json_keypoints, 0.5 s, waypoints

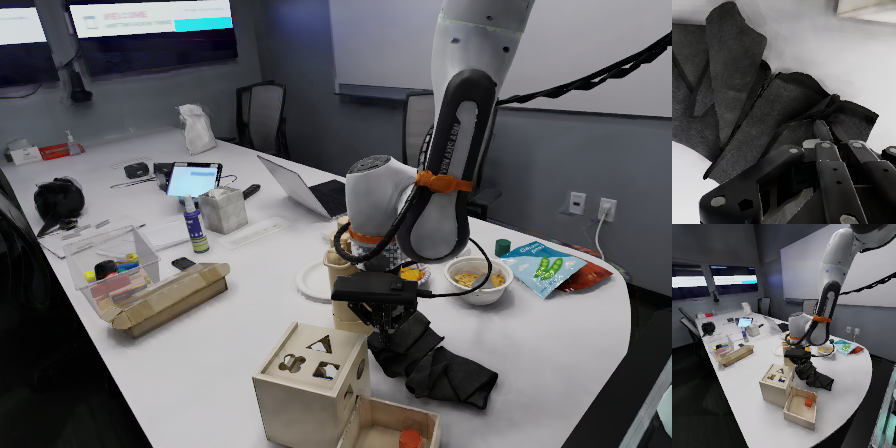R 468 84 71, -1 -2 -100, 84 55 -2, 5. Camera 15 527 604, 72 -56 -42, -65 -75 -10
{"arm": {"points": [469.1, 86.2, 190.9, 457.2, 77.0, 71.2, 478.3, 90.7, 70.7]}}

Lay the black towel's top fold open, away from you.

{"arm": {"points": [470.7, 87.8, 184.2, 461.9, 82.6, 64.2, 478.7, 93.5, 64.2]}}
